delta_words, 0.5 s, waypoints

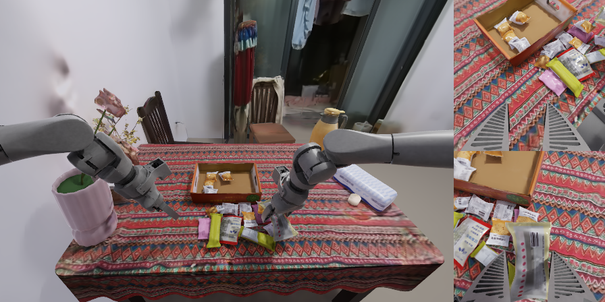R 186 599 428, -7 97 24, 97 1 26, 85. L -204 547 416, 23 94 27, 76 0 -65, 70. Base. Camera 677, 0 57 82, 100 0 0

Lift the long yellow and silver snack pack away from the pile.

R right 105 down 3 away 31 tipaway 1 ccw 1 close 4 L right 0 open 1 B500500500
